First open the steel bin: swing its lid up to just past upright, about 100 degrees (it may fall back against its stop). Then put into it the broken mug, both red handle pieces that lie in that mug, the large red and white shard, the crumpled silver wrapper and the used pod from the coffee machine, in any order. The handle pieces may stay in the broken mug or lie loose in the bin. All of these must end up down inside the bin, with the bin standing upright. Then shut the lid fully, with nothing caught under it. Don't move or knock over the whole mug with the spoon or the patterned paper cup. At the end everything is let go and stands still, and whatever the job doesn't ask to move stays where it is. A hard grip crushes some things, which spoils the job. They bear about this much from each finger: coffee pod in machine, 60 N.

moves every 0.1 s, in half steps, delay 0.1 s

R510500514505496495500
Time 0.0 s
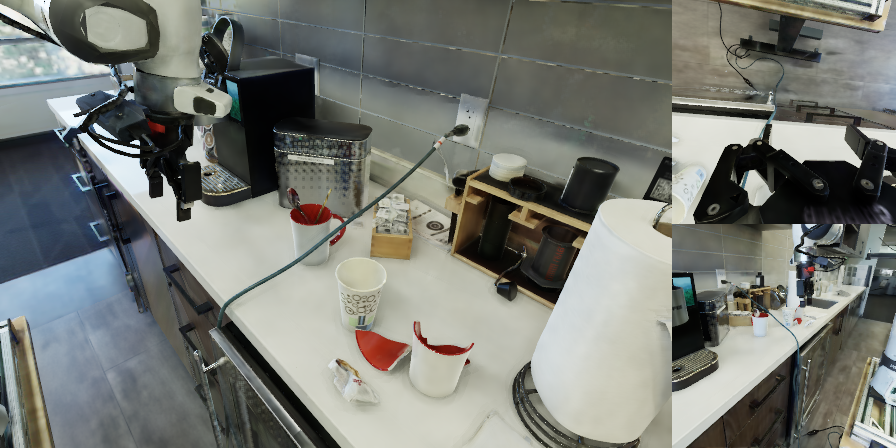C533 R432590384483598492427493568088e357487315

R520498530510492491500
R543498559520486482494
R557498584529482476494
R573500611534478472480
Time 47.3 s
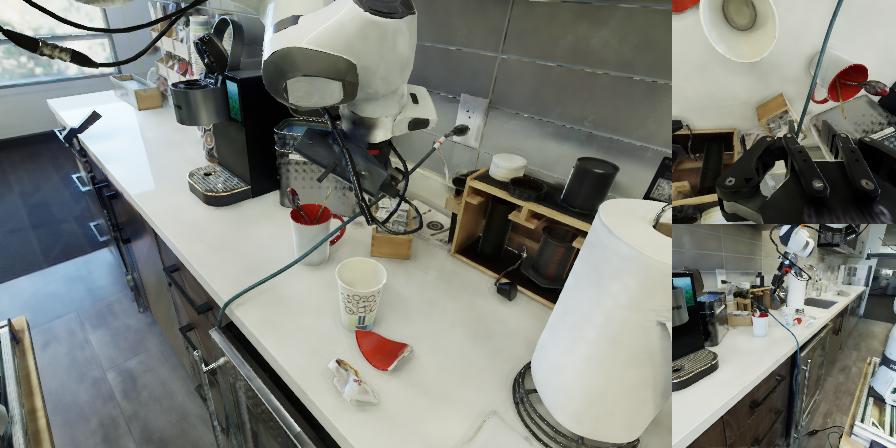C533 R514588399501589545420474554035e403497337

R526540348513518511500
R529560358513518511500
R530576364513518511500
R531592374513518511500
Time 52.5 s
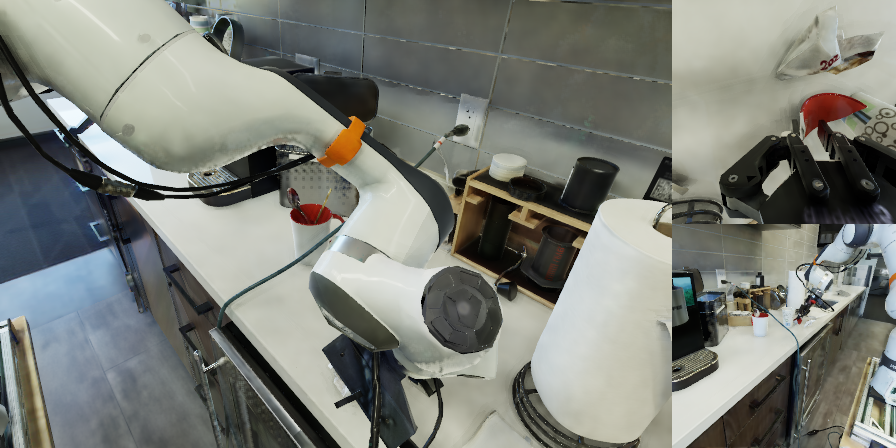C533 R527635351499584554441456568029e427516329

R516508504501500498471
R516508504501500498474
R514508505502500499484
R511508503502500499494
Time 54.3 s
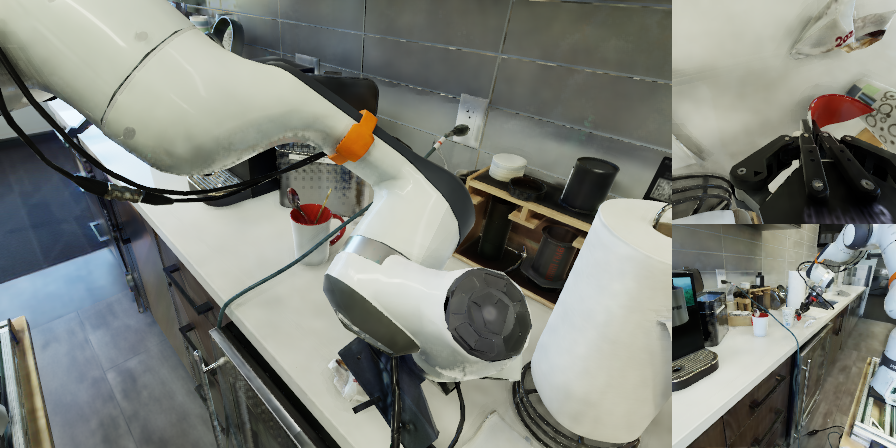C533 R533630348502583556440456567005e428517327

R484456494496500507495
R481464497496500507495
R481470497496500507495
R481474497496500507495
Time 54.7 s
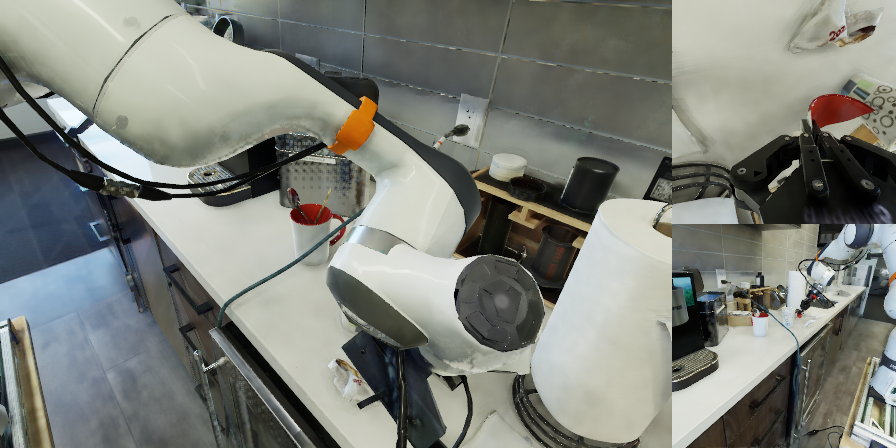C533 R534627347502583556440457567005e427516326

R481474497498500507495
R481474497498502507495
R484474496
R487480497
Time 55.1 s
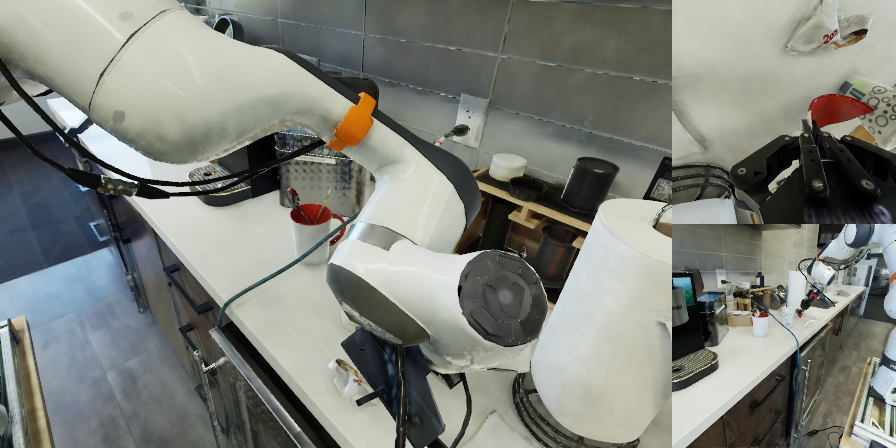C533 R533626347500583555441456567005e427515326

R490490501
R490502503
R490508503
R494510502
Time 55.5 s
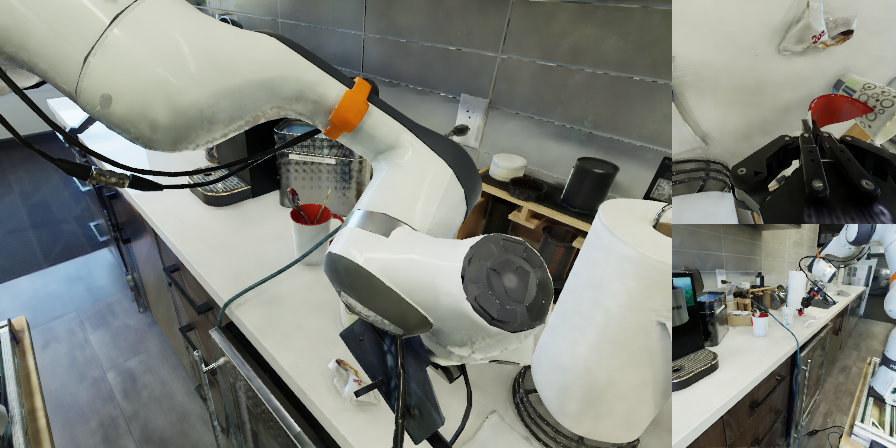C533 R532623347500584555441455568005e425514326

R498506501
hold
R506498498
R506498498
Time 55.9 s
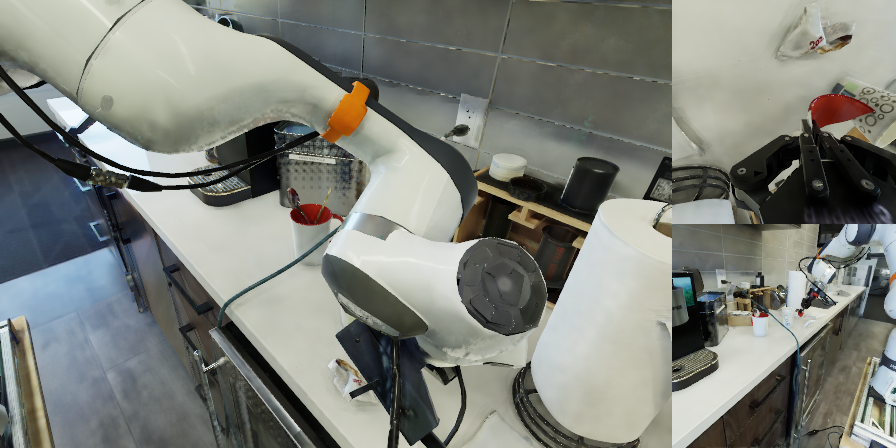C533 R530624347499584555442455568005e425514326

R506498498
R504500501
hold
hold
hold
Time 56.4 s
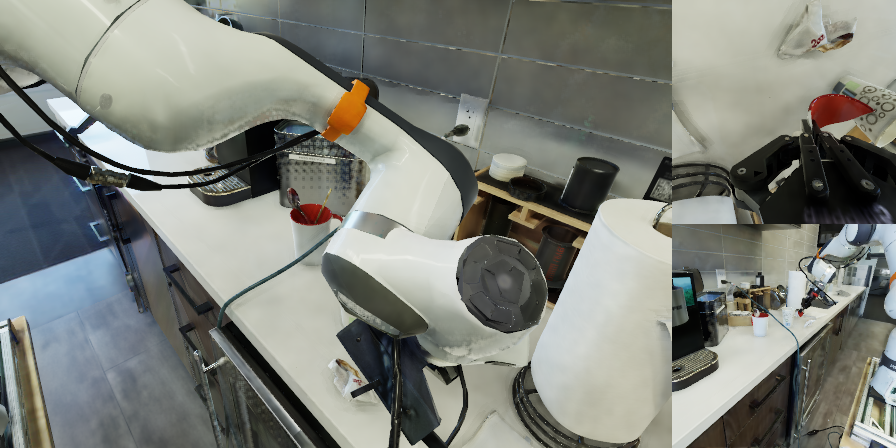C533 R531624347500584554442456568005e425513326

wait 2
R496478499499498498495
R491456498
R481412497497494495495
R469374494495492495495
R452348507493490496495
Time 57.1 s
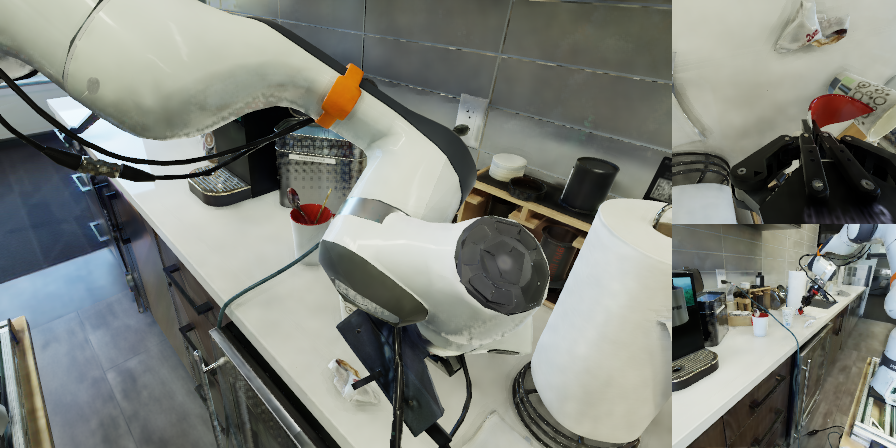C533 R531618347501584554440458568005e422511326

R437334521493490496495
R423344552490490494495
R413360577490488494495
R407382601488488493495
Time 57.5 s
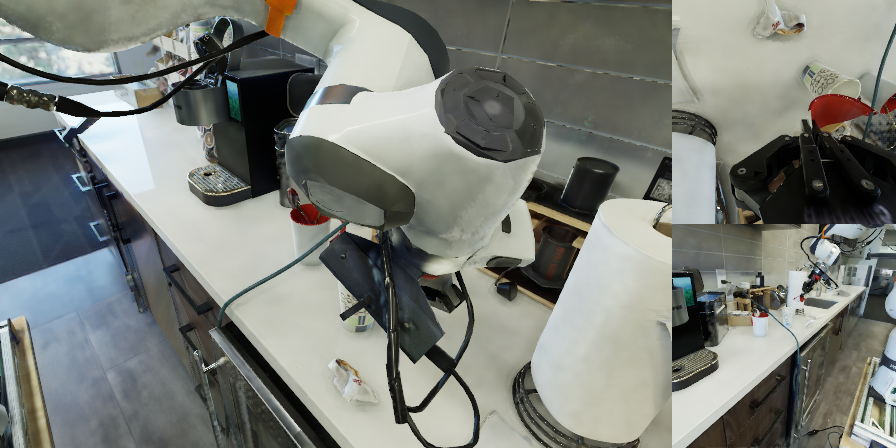C533 R526594351504586551434464566005e410500327

R406398614488488493495
R410412621487488489495
R415420624486488487495
R418428627486488487495
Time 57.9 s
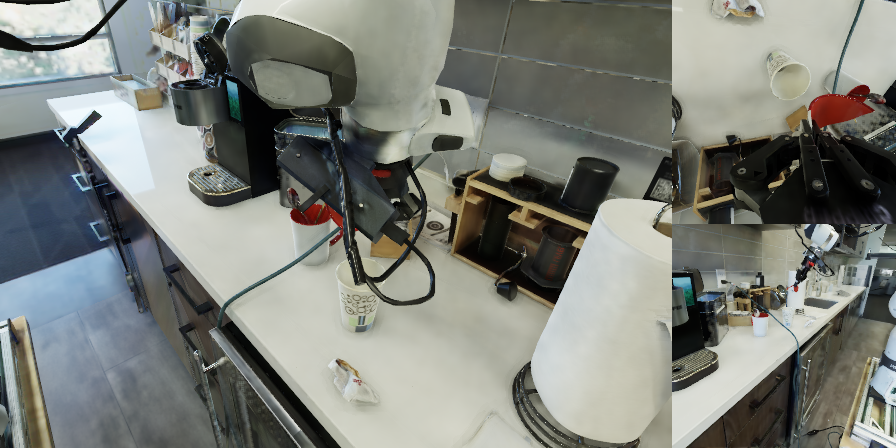C533 R514577369504588547427471562005e394492328

R420432629486488485495
R425438632486488485495
R430444634488488485495
R437452637487488483495
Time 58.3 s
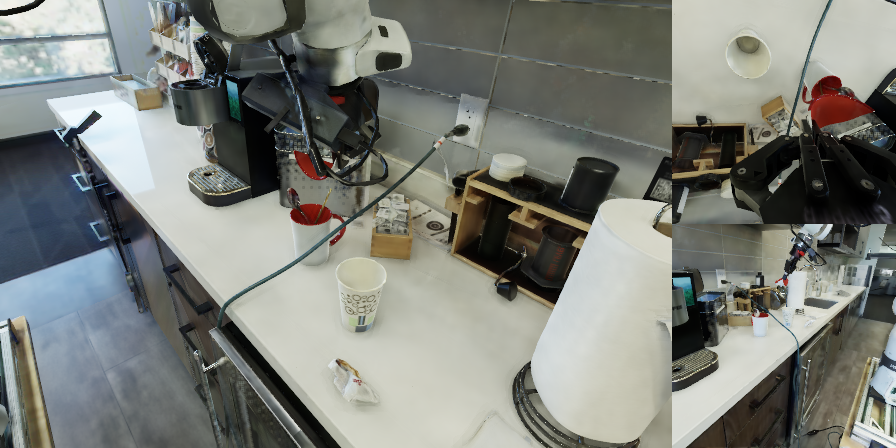C533 R502566391508591542420481557005e383489329

R444458641487488483495
R454468647487488481495
R461474651487486481495
R474484658489486480495
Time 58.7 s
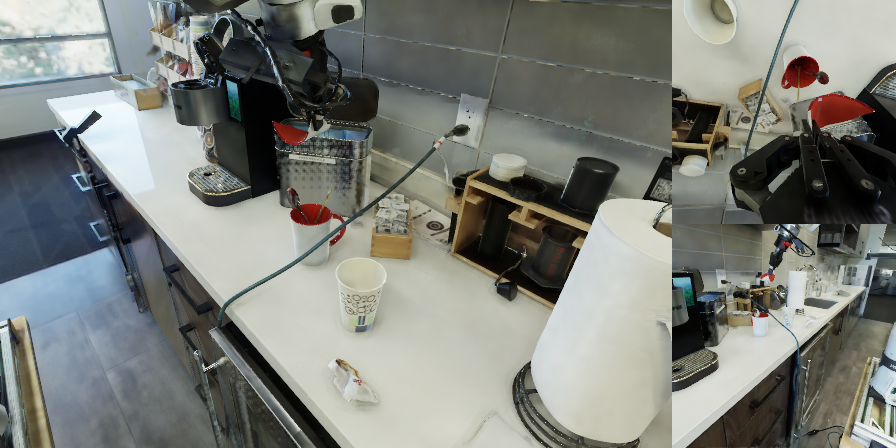C533 R491560414513592538414492550005e379488331

R486490665489486480495
R502506671489486480495
R516522678490486480495
R527536681490484480495
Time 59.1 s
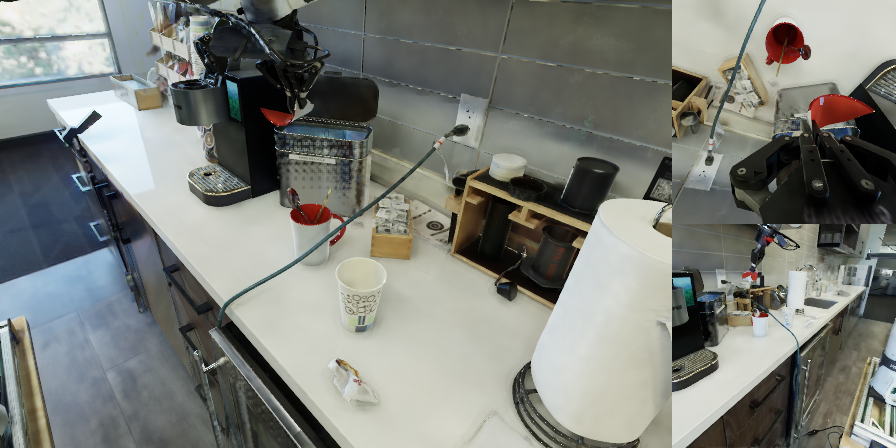C533 R484558437520592534409505542005e381489336

R536546683492484479495
R540552684492484479495
R541552686494486479495
R542548673495486481495
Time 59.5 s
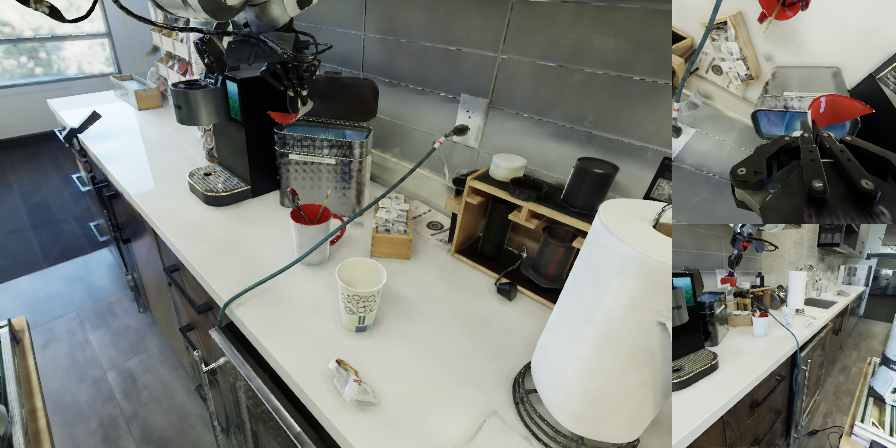C533 R483565461528591532407517532005e390495348

R540544659495488483495
R541552622494490491495
R540560589491492498495
R537570554488494503495
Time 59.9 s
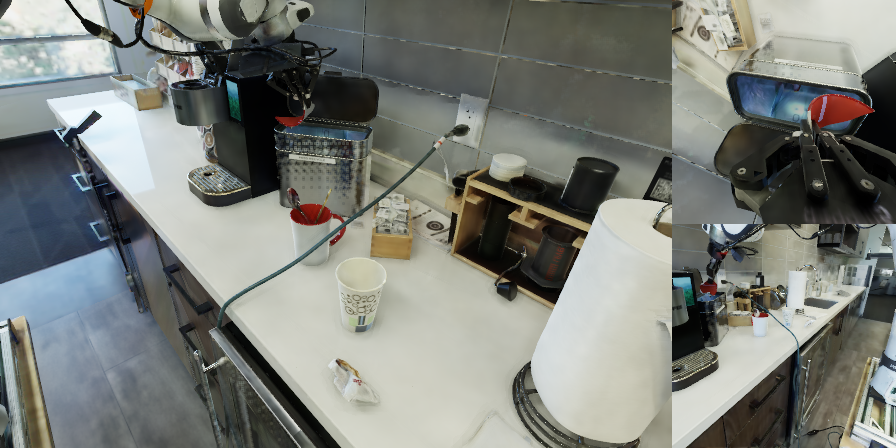C533 R483572482531589533406525523005e397504361

R534576534485494506495
R528578526484490508495
R521580523484488510495
R517580524485488512495
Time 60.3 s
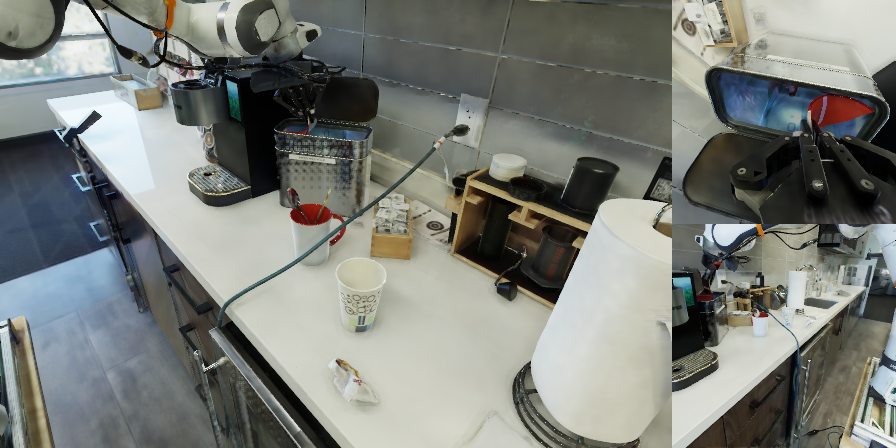C533 R485583486528592529404523518005e402512368

R513582526487488514495
R511582526488486516495
R509584527490486517495
R509584525491484519495
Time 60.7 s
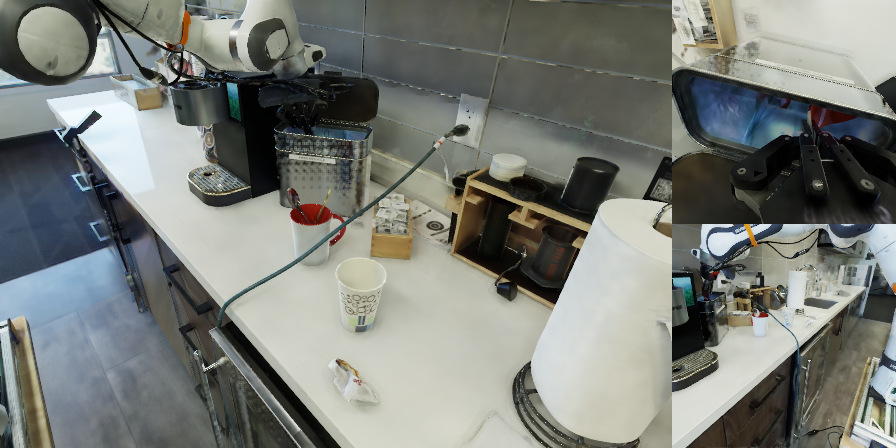C533 R484595488522595523402520510005e406519372

R509584525493484520495
R508580523493484520495
R506580523495484522495
R505566519497488519495
